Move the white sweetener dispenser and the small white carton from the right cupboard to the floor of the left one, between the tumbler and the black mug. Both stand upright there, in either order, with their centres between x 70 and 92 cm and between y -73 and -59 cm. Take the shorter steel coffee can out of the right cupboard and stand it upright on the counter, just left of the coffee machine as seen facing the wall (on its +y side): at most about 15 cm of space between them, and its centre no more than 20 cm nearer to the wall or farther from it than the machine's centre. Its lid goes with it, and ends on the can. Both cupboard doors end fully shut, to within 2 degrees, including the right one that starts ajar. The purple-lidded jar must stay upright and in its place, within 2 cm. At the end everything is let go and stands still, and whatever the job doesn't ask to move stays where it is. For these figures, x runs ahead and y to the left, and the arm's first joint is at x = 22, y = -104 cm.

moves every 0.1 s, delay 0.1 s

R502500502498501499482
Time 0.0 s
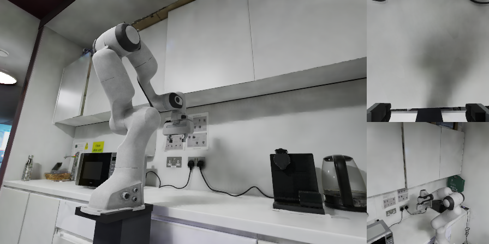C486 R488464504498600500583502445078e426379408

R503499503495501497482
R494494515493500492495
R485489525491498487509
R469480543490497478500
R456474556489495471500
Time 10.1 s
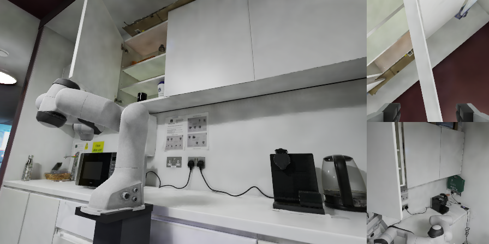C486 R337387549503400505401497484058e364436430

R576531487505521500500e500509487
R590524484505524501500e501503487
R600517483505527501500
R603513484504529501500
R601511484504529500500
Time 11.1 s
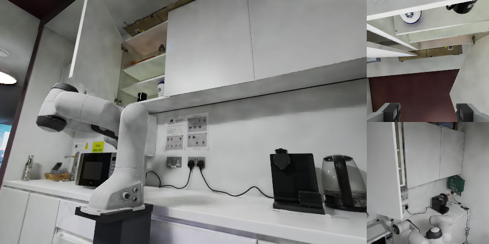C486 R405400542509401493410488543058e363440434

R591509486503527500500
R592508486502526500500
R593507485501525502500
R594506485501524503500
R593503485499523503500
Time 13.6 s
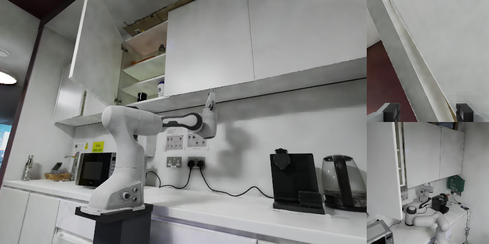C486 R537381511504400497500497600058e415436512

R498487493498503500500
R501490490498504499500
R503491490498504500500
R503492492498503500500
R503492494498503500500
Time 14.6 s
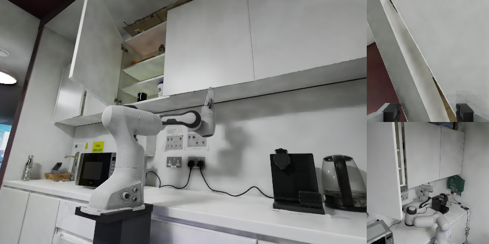C486 R535379511505400498502498600058e413435511

R503491496
R503491496
R499500494502500499500
R495509493503500498500
R494516492503500498500
R494524492503500498500
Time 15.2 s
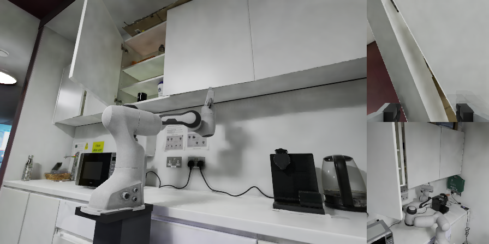C486 R535379510504400498502499600058e413435511

R496522492503499499500
R497518492502498500500
R497512492501497501500
R497510491501496501500
R500504497500497501500
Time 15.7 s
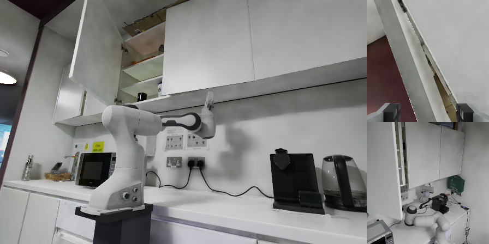C486 R535382507503400497503497600058e413434511

R502497503499499502500
R502497505
R502499505
R503502505
R503505506
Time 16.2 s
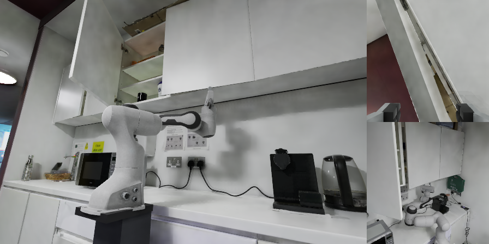C486 R534381506503400497503497600058e413434511

R503505506
R503505506
R502505505
R501504504
R501504503
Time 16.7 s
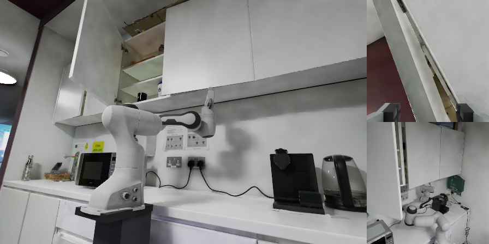C486 R535381507504400498502498600058e413434510

R501502501
hold
hold
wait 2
R499498499499500499508
R499496497499499500508
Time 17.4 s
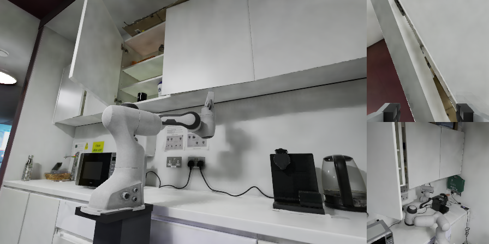C486 R535382508506400498502498600060e413433510

R497497493499497500505
R494498488499494501500
R495498488499493501500
R496497490499493501500
R499493495500496501500
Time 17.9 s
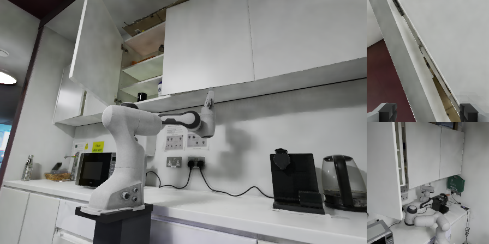C486 R535381507506400499499499600066e412432510

R501488499501498501500
R502484500
R502482500501499501500
R502486500500500501500
R501491500
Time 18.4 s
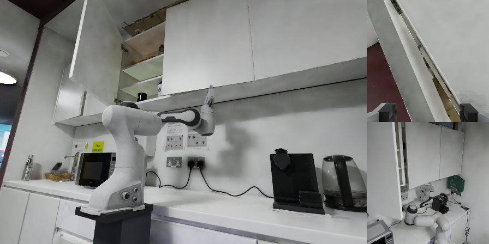C486 R535378507507400500498500600066e412431509

R498495497501500499500
R494496495502498498500
R494496495502498498500
R494496495502498498500
R494497496502498498500
R495498496502498498500
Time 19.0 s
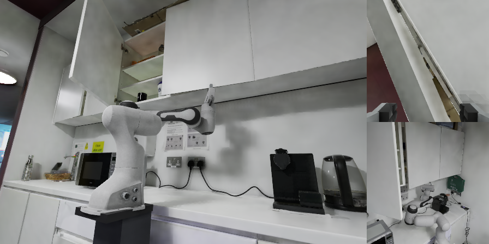C486 R535377507506400500498499600066e412430509

R495498497501498498500
R496499497
R497500497
R498501498
R498502499
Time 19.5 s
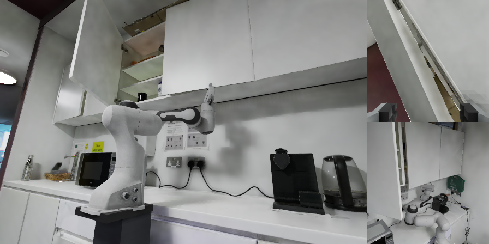C486 R535376506505400499496498600066e412430509

R499502499
R499502500
hold
hold
hold
R499501501
R499501501
R499501501
R499501502
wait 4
R498501500499500499473
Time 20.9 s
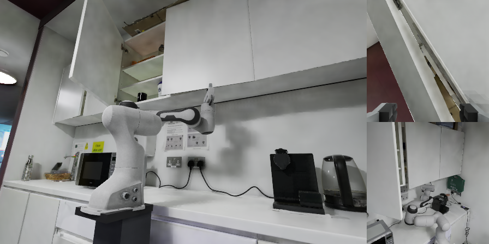C486 R534376506505400498496498600066e412431509

R497502499499500499473
R497499497500500500487
R499495498500499500509
R497494495501498499500
R496493491502497499500
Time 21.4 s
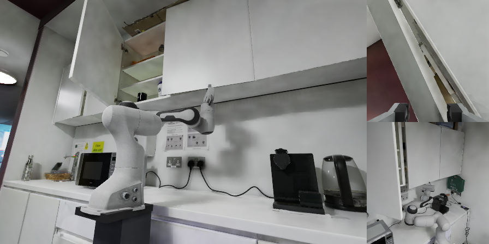C486 R533376505504400499496499600039e412431509

R494493486503497498500
R494493483504497497500
R492492476506496496500
R491490469506495494500
R491491460507493493500
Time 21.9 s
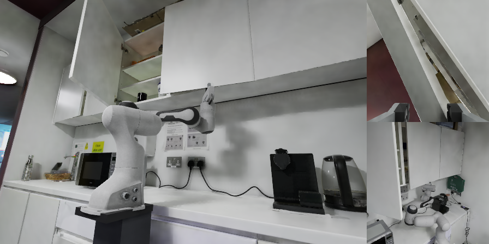C486 R532375501501400496491496600039e412431509

R492493452508492493500
R494496442509490492500
R497497435511488492500
R501498430513485492500
R505498428514484493500
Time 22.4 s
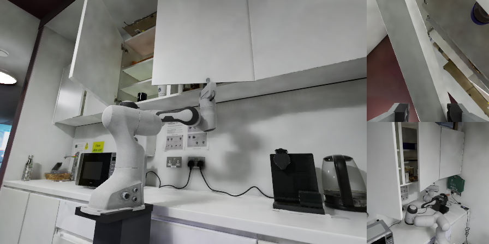C486 R527375485492401488477490597039e413430510

R512499429516482494500
R520500430517481496500
R528500433518480497500e528453491
R535499434519480498500e532450489
R541498438517479499500
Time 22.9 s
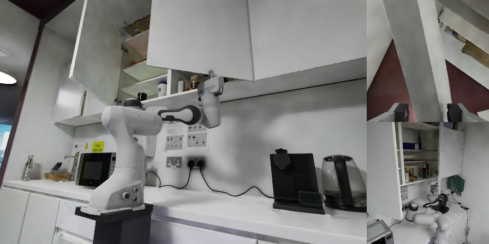C486 R527375462487405472454481587039e420425510

R546495442515479500500
R549495444515478500500
R552495445515478501500
R554496448515477501500
R554496450515477501500
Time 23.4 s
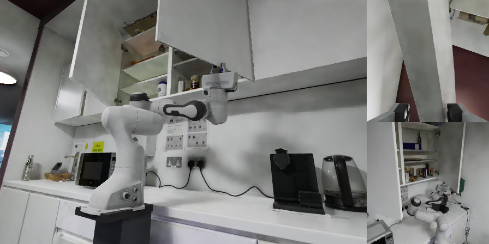C486 R538375442494410457432472568039e430416509

R554497457513478502500
R553497462512480503500
R547497470510483503500
R542497476508485503500
R532496488505487502500
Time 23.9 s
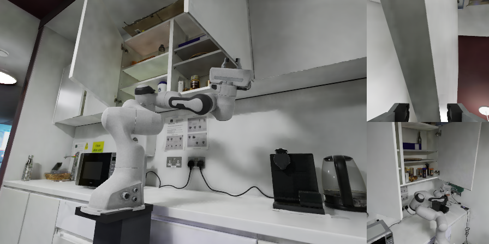C486 R551376430506415448418466546039e439406504

R523496497503489502500
R517495495501495502500
R513495492501500502500
R512495492
R512495492
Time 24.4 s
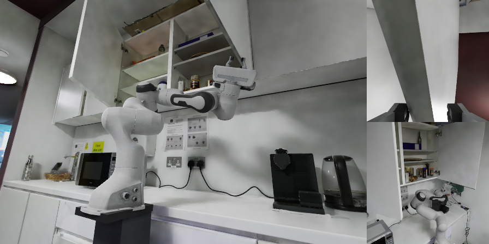C486 R555376428511416446415465539040e441403502

R512495492
R512495493
R512495493
R512495493
R511496492
R510498492502501502500
R507500493502501502500
R504502496
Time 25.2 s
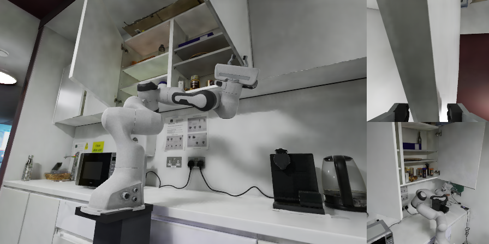C486 R558375426511416447415464539040e443401501

R501502499
hold
R498501502
R498500503
R498500503
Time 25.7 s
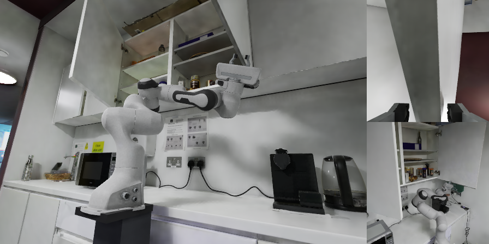C486 R559375425511417445416463539040e444399498

R498500503
R498500503
R497500502
R497500501
R497500500
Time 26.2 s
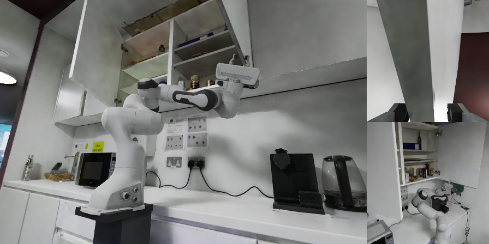C486 R559375426512417445416462539040e443399498

R497500500
R497500500
R497500500
R497500500
R498500500
R498499501
R498499501
R499499502
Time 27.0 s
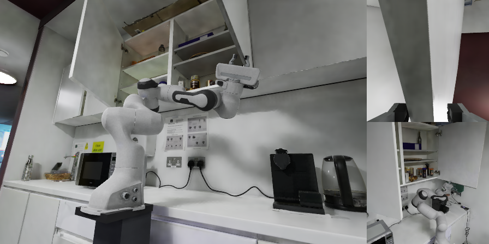C486 R558375425512417445416462539040e443399499

hold
hold
hold
hold
hold
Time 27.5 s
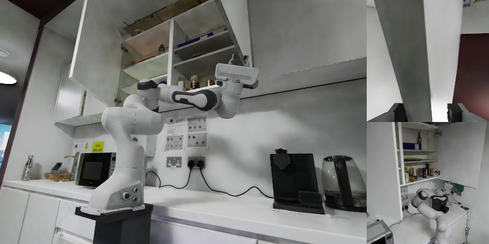C486 R558375426512416446416463540040e443399499

hold
hold
R502500498502500500521
R503498498502500500521
R498503500502500500511
R494507502501500499500
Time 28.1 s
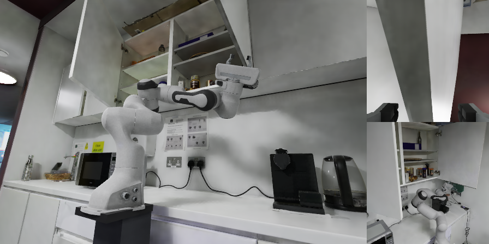C486 R558375426512417446416463539062e443400499

R485522507499500499500
R476537510498500498500
R473546517501500500500
R474549522505500503500
R480533530512496506500
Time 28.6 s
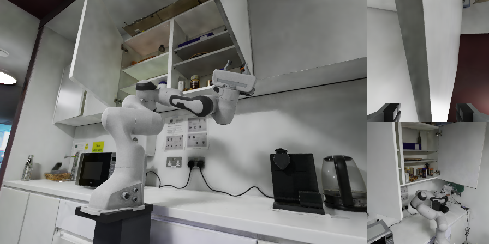C486 R554384429514417445417461539058e438401500

R485515536519493509500
R488488544526487513500
R490466550531482516500
R493453553536477520500
R497448557539474524500
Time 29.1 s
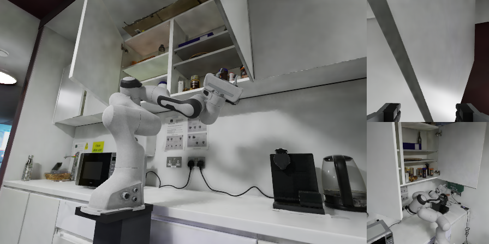C486 R549385444533436430419443514058e416399491

R503451554539473527500
R509456549539473529500
R511463542537472530500
R514469538536470531500
R512471534533467531500
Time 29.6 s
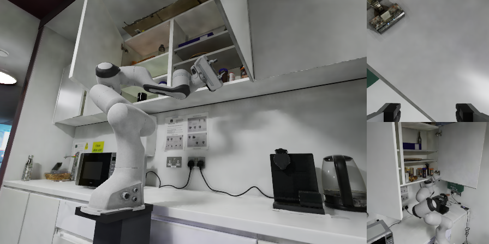C486 R543364464571487430444430456058e397393465

R509470534531464529500
R507469532528461527500
R505468532526459525500
R504470531524458524500
R503471531522457523500
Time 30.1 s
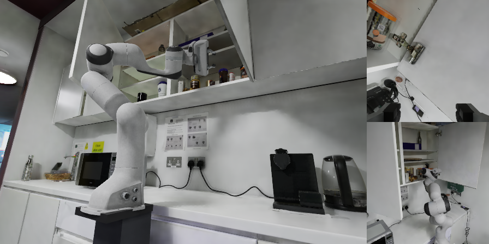C486 R538349473591532475495448415058e398386436

R500474532522456521500
R497475533521455520500
R491475532522453518500
R486474531523452516500
R484473531523453513500
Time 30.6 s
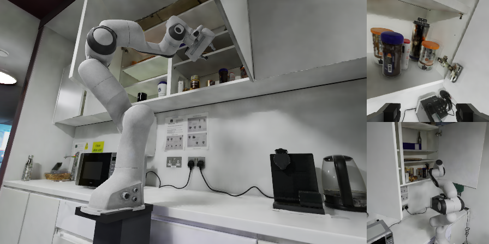C486 R533337479578547541553482417058e410384411

R481473530523454511500
R482484535517462508500
R484494539512469506500
R488497527505482504500
R492495512501493502500
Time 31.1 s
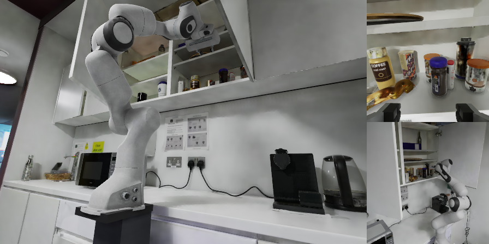C486 R529329488543535583587509451058e427385395

R495494504
R496495502
R496498505
R497501507497499501500
R498502508497499501500
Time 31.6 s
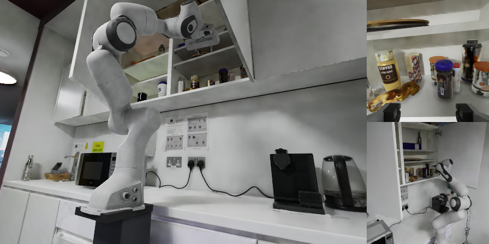C486 R527328489541533585588510454058e429385393

R500501507
R503500505
R505499504
R505499504
R504499503
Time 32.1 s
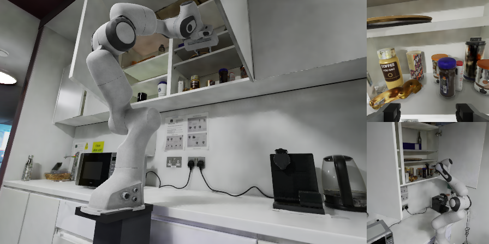C486 R526328490539536585589510455058e428385394

R503499502
hold
hold
R499500498
R499500498
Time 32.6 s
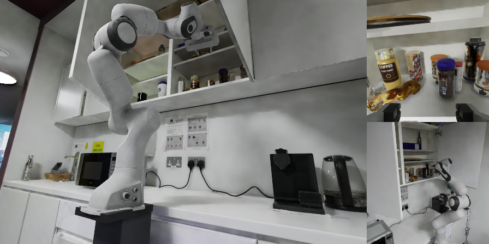C486 R527328491540536584588510454058e429384396

R499501498
hold
R498504497500500500460
R497506494500501499460
R505520481500504500460
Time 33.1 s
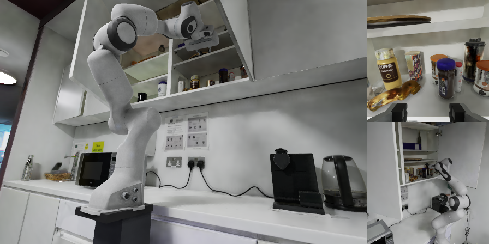C486 R527328491540536584588509454044e429384396

R512534468499507502478
R534552458497515505500
R552564453497522506500
R569561466498530506500
R579554483499535506500
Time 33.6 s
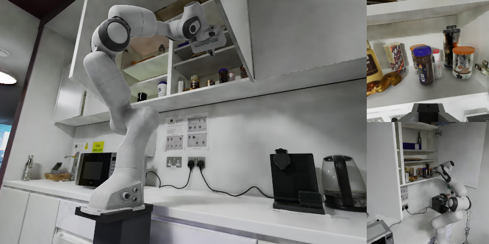C486 R539340479550541576580512441000e425384398

R583526519503537504500
R586502549507537502500
R576482570511534501500
R566471578514530500500
R554466568515526499500
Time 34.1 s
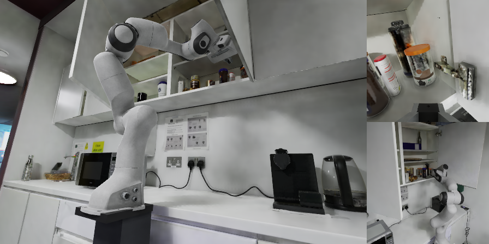C486 R566347485576539553548522415000e429376416

R544464555515524498500
R537467540513523499500
R532471532512522501500
R531475530511520500500
R531478531510517500500
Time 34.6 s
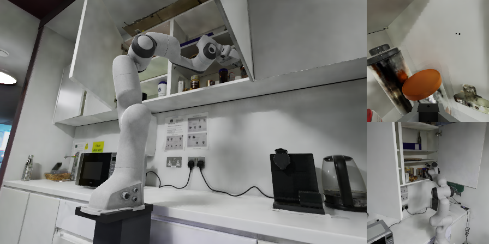C486 R582339503588533533521536409000e444371438

R529482532508514499500
R527485533507511498500
R520484525505509496500
R513481517503508495500
R508489509502505496500
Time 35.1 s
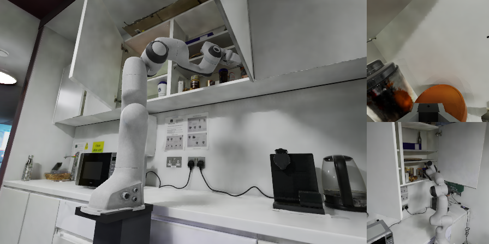C486 R592336511592532521506542410000e456372445

R504498505501502498500
R501501505
R498500507
R495498509
R494497510
